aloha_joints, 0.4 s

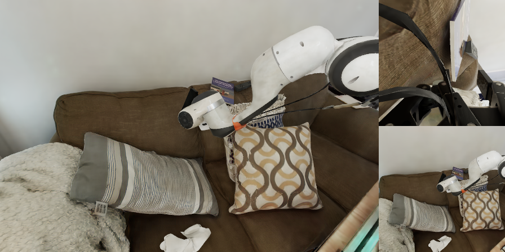R joints 26 65 1 -69 -85 101 -121, 765 115 536, 50 -84 -22, -12 -31 94, 41. Camera 144 674 947, 69 -45 -57, -51 -86 5
[0.455, 1.137, 0.023, -1.211, -1.484, 1.758, -2.120, 0.46]

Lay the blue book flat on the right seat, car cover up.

[0.439, 1.197, 0.009, -1.106, -1.482, 1.746, -2.134, 0.47]
